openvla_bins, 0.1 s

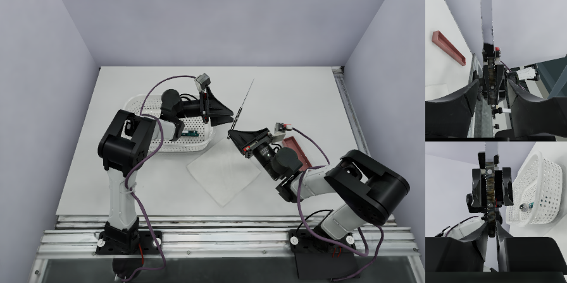R 66 -28 787, -56 -76 33, 9 34 94, 12. L 54 -88 808, 99 -9 -6, -9 -33 -94, 50. Camera 856, 0 -50 -87

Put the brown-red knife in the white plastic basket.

128 128 128 128 128 128 0 128 128 128 128 127 128 152
